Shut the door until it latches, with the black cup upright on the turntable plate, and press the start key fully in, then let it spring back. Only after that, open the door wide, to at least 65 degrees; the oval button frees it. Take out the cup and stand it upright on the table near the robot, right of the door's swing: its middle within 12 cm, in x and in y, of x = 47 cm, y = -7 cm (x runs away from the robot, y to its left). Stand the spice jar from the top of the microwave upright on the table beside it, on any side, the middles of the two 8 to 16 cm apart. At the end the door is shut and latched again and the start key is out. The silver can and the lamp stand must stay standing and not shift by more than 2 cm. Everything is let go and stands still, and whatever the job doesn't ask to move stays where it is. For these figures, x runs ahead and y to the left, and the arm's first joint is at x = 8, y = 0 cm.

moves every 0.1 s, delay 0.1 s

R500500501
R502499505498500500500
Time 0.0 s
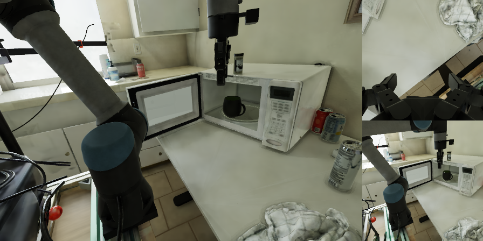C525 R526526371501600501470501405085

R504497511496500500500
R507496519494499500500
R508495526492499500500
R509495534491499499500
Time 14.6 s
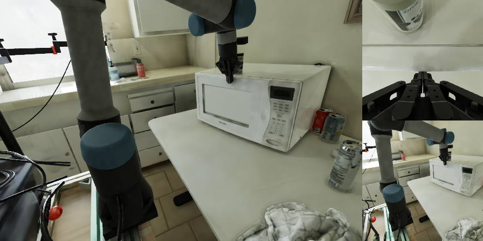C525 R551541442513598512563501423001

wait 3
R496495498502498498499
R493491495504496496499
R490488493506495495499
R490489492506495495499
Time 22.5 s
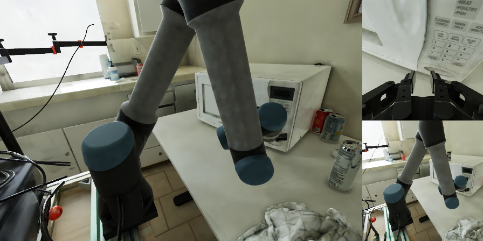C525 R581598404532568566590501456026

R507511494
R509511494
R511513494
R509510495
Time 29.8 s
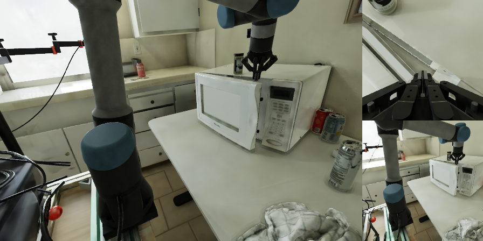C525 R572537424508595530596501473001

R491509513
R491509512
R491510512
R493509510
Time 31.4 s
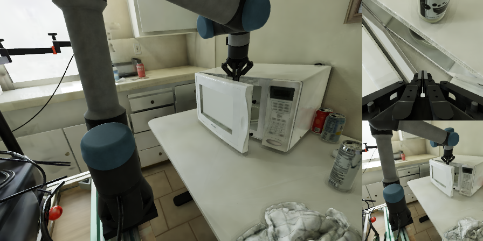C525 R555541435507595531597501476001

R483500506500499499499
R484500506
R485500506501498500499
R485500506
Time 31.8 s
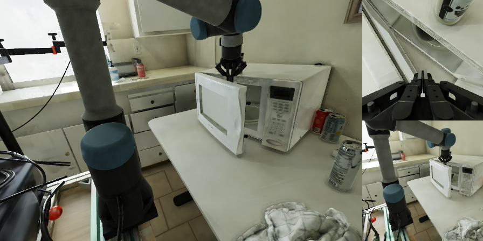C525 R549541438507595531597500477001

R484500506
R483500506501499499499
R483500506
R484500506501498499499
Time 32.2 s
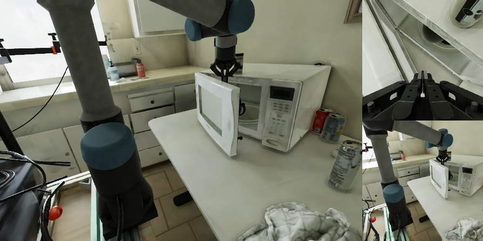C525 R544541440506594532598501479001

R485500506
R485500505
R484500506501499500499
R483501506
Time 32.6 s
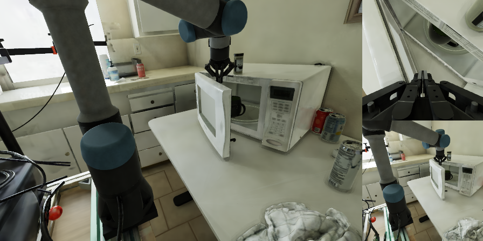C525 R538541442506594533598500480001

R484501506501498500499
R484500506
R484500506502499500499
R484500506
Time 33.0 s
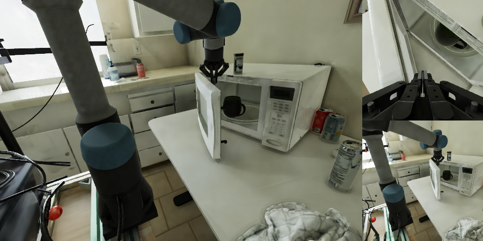C525 R533541444505594534598501482001

R484500505502499500499
R484500506
R484500506501498499499
R484500506
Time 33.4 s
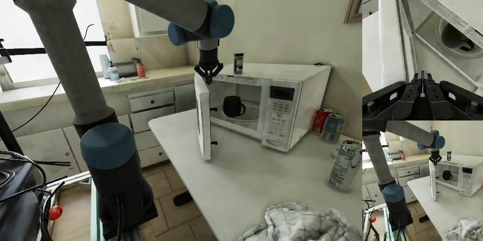C525 R527541446505593536599501483001

R484500506502498499499
R484501506
R484501506
R484500505501499500499
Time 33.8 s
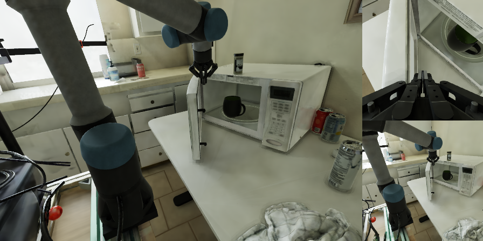C525 R522542448505593537599500485001

R484500505
R484500506502499500499
R484500506502499500499
R483500506
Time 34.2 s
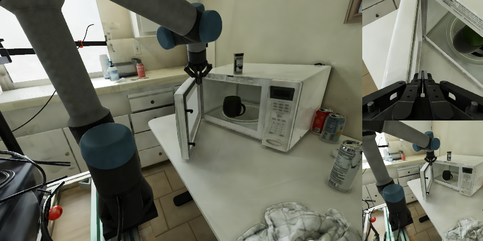C525 R516542450505592539599501486001

R483500506502499500499
R484501506502499500499
R485501506502498500499
R484500506502498500499
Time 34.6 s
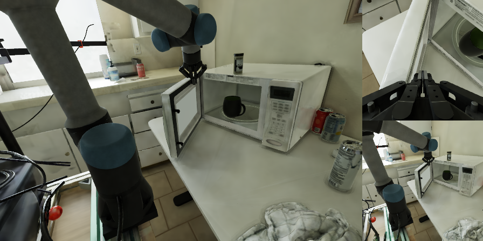C525 R511542452504591541599501487001

R483500506
R483500505502499499499
R484500506502499499499
R484500506503499500499
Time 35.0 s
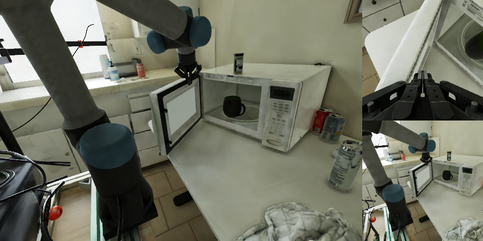C525 R505542455504590543599501489001

R485500506
R490501503
R498497498506503498499
R505493493511506497499
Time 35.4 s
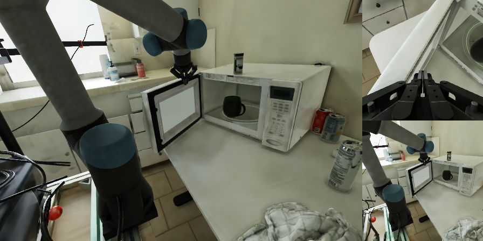C525 R501542456504589545599501490001

R507491491513507497499
R508491491512507498499
R508491491513508498499
R508491491512508498499
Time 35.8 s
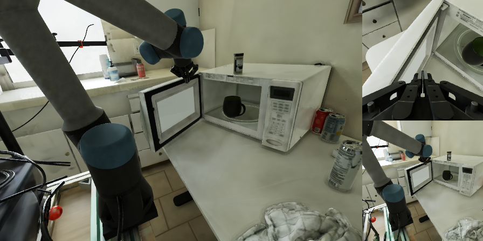C525 R503539453511581558598500481001

R508491491512508497540
R509491491513508497540
R508492491513508497540
R504495494507505499531
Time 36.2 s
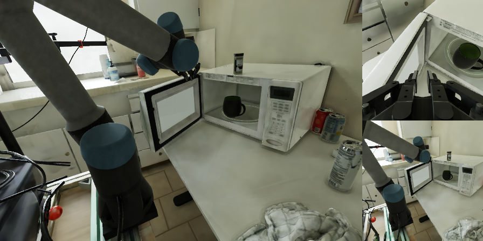C525 R507535450521570568596500471022

R501498498502502500519
R500500500500500500507
hold
hold
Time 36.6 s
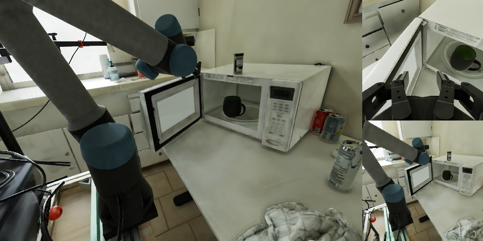C525 R507534449523567571595500468047

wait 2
R502501500
R509502503501501500500
R519505506502503499500
R530507510503505498500
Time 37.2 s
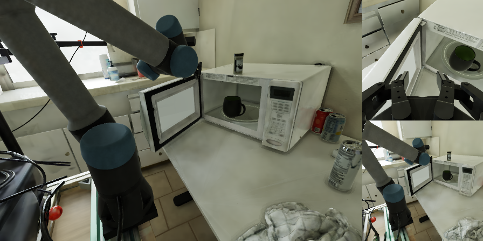C525 R509535450524566571595501468047

R538510511503506497500
R545514513504507497500
R550518512505508497500
R554523512506509496500
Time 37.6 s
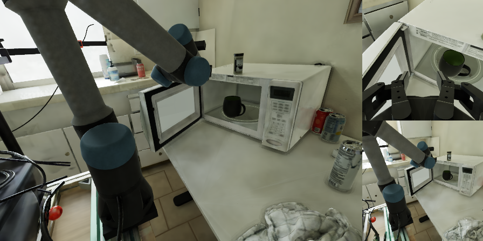C525 R523539454531562572592499461047

R556527510507509496500
R555532507507509496500
R553535504507510496500
R549538501507510495500
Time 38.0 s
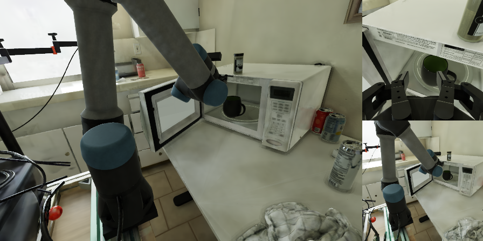C525 R543550457542554573587499450047

R544541498507510495500
R539542494507509496500
R533542491507508496500
R527540489507508496500
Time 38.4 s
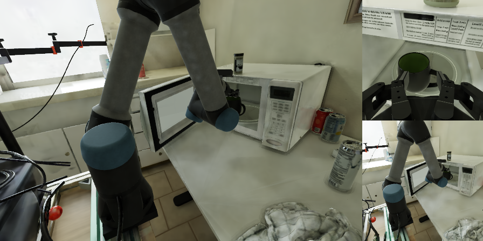C525 R558564456554545571580499440047

R520537489506507496500
R515532489505506497500
R511527490504505498500
R508520492503504499500
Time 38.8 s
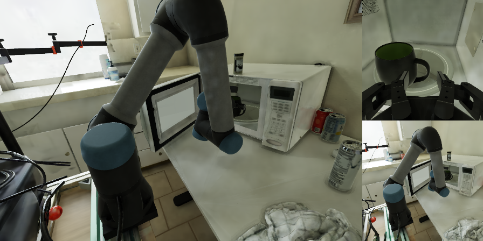C525 R565577452562537569575500434047

R505512495502502499500
R503505497
R501502499
hold
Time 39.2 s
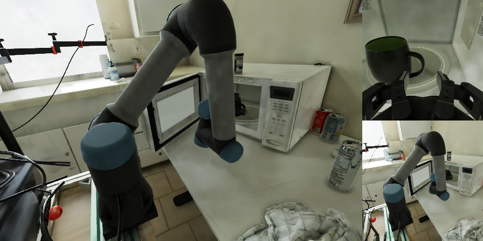C525 R566581451564534569573501432047

hold
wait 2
R504502504500500500480
R508504508500500500480
R511505512500499500482
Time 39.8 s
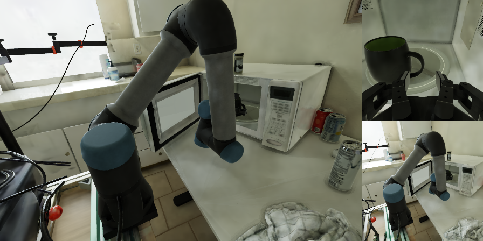C525 R567582451564534569573501432036

R511506512
R510506512
R510506511
R509505511
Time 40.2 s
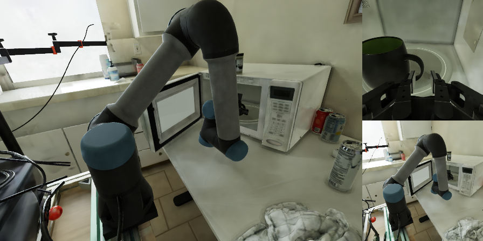C525 R572584455564534569574500432026

R508505509
R506505509
R506505508
R505505508
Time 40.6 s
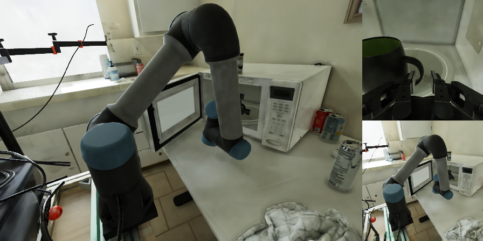C525 R575585458564534569574500432026

R506505507
R505505508
R506505508
R505505508
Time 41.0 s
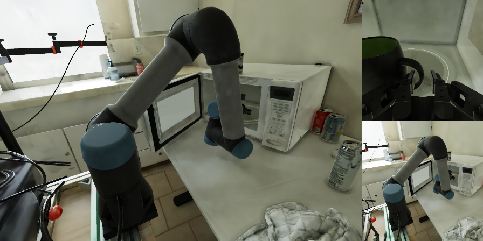C525 R577586461564534569574500432026

R504502505500499500474
R501500503500499500474
R499499501500499501477
R499499501500500501487
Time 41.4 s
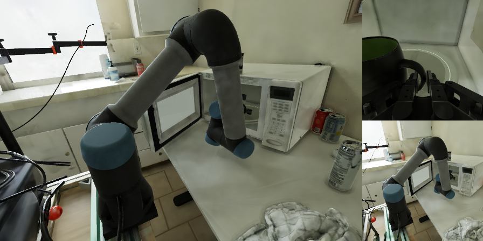C525 R578587463563534570574500433013

R502499503500500500487
R506499505500500500487
R507499507
R507500507
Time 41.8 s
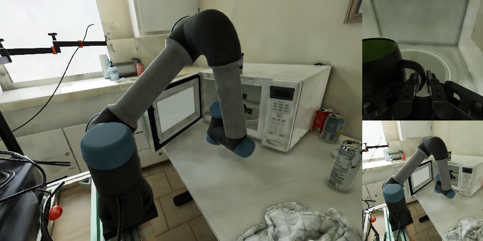C525 R580587463563534570574501433012

R504500505
R501497503
R499494501
R497489499
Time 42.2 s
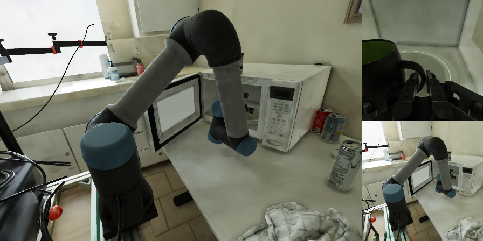C525 R581586465563534570574501433012

R496485498
R495482497
R496482497
R497487498
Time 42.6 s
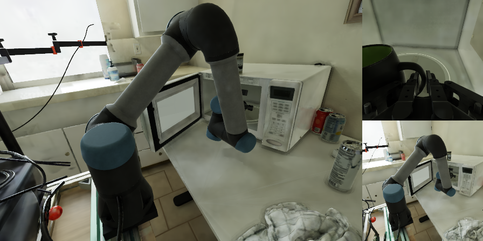C525 R580582464563535570574501433011

R499492499
R500496500
R500496500
R500496500
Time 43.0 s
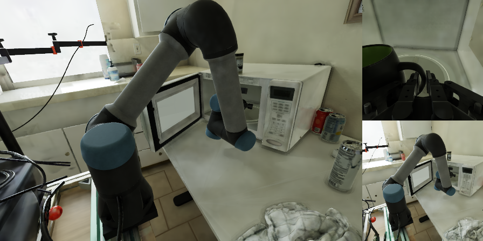C525 R579580464563535570574501433011

R500497500
hold
hold
hold
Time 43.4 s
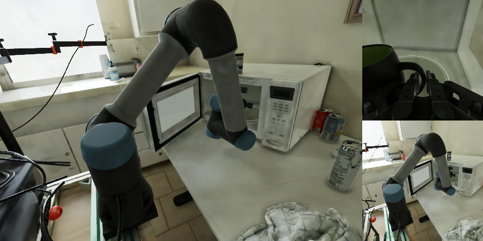C525 R579580464563534570574501433011

hold
R495500496
R491500492
R488500490
R488499490
R487499490
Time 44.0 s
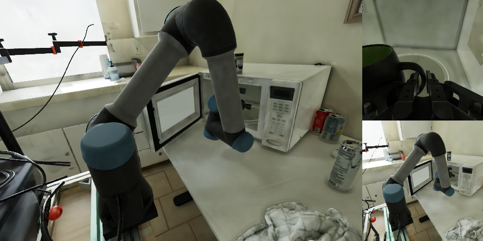C525 R576580461563535570574501433011

R487499489
R488499489
R490499491
R490499491
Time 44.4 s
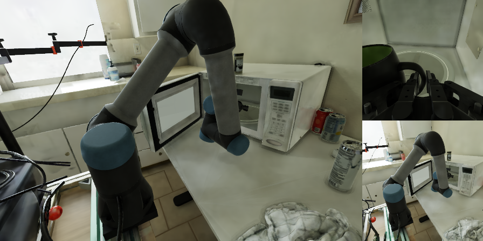C525 R571580457563535570574501433011

R489499491
R488499490
R488499490
R488499489
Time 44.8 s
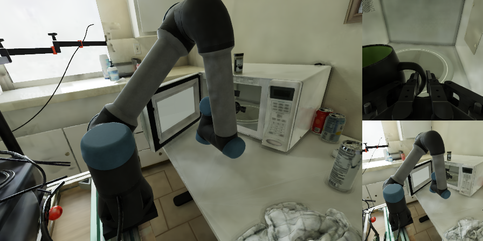C525 R567580454563535570574501433011

R488499489
R488499490
R489499492
R493499495
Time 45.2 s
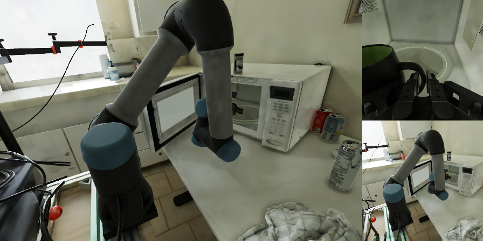C525 R563580450563535570574501433011

R494496495
R492492493
R490490491
R490490491
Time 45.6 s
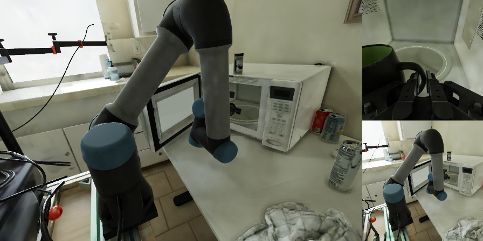C525 R560578448563535570574501433011

R490490491
R489490491
R490491492
R495495496
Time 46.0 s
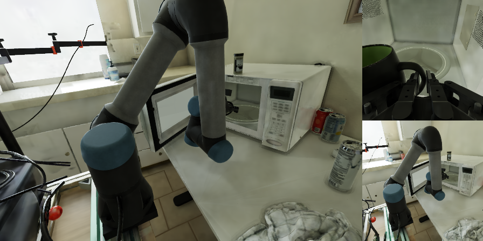C525 R556575444563535570574501433011

R499498499
R500499500
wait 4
R503503497499500500490
R509507489495499501490
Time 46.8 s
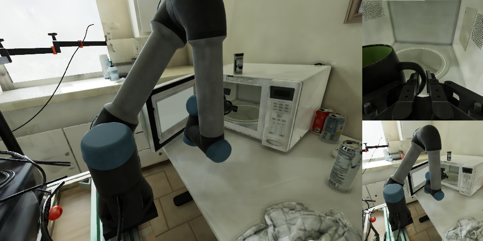C525 R555574443563534570574501433011

R517514476490498503490
R522519463486497505490
R524523453485496506490
R522523446486495507490
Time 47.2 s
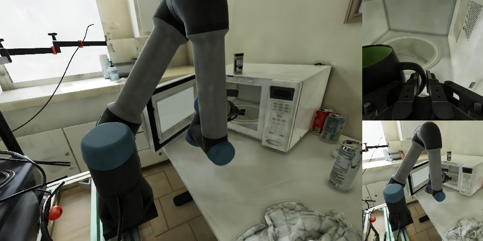C525 R561579434559546566576495435011

R517522441489493508490
R511518441492493509490
R506514444495493508490
R502509451498494506490
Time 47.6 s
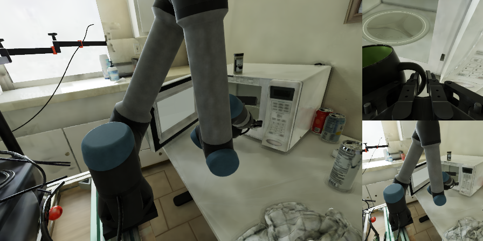C525 R567587413548560564582495443011

R498505458500495505490
R497502469501497504490
R497500481501498502490
R499500493
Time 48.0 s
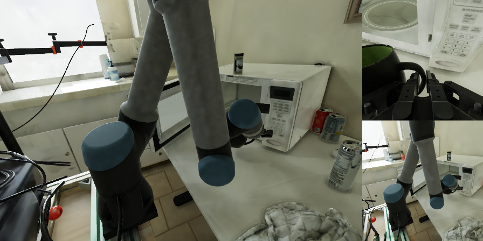C525 R567589398541563566585500447011

R499500499
hold
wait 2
R499502497
R498506490502499501490
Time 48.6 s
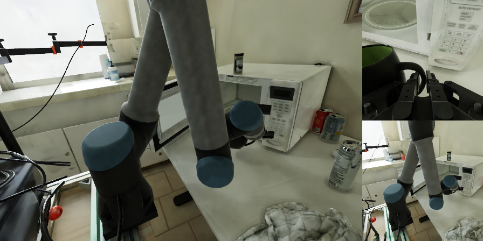C525 R567589397541563566585500448011

R497511479503499502490
R496515470505498502490
R496516463507499501490
R495514459510499500490
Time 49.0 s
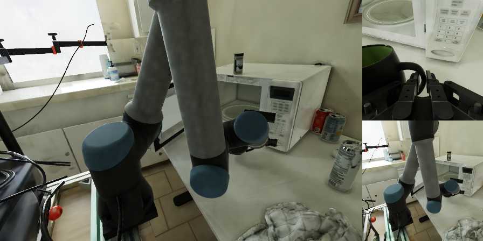C525 R566592389539561570586503449011

R495511457511501498490
R495507456512503496490
R497504458512506494490
R498500461512508493490
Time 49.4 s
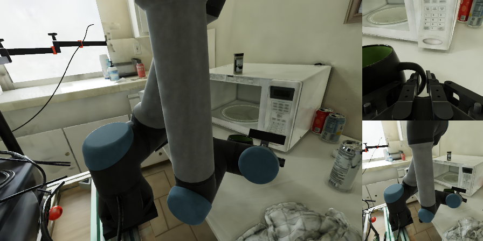C525 R564596373542549577585507449011

R499498466510508493490
R499498473508507494490
R499499483505505496490
R499500493503502498490
